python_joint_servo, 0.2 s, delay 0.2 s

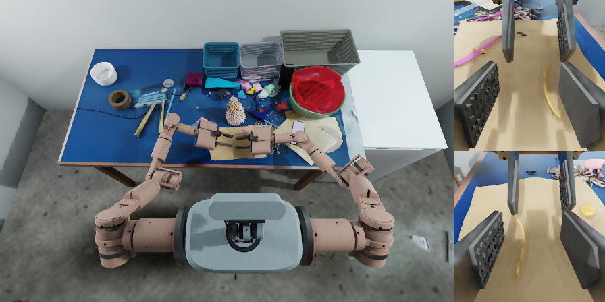R joints -52 73 39 -61 108 53 -86, 481 -7 45, 8 91 -40, 100 -9 1, 46. L joints -124 -99 101 -57 -64 83 85, 494 37 42, -9 -91 -40, -100 10 0, 46. Camera -28 33 1186, 37 2 -93, 0 -100 -2
right.servo_j([-0.900, 1.267, 0.683, -1.060, 1.886, 0.927, -1.498])
right.gripper.move(0.046)
left.servo_j([-2.160, -1.735, 1.763, -0.994, -1.124, 1.446, 1.478])
left.gripper.move(0.046)

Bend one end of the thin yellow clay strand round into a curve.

right.servo_j([-0.901, 1.262, 0.677, -1.074, 1.882, 0.923, -1.480])
right.gripper.move(0.045)
left.servo_j([-2.145, -1.719, 1.789, -1.017, -1.144, 1.436, 1.464])
left.gripper.move(0.045)
